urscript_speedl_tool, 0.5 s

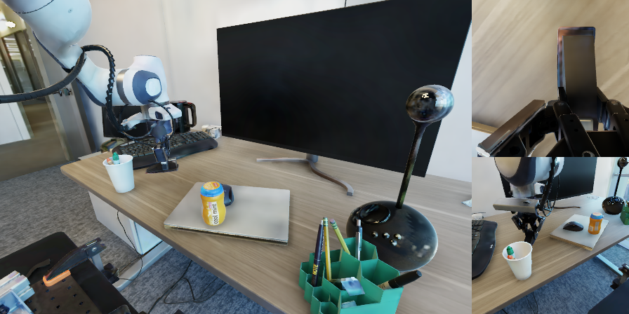R -253 315 729, 1 100 2, -12 -2 99, 31. Camera 383, -1 37 93, 100 3 0

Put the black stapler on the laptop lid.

speedl(in_tool([0.000, -0.001, 0.001, 0.00, 0.00, 0.00]), a=5)
rq_move(254)
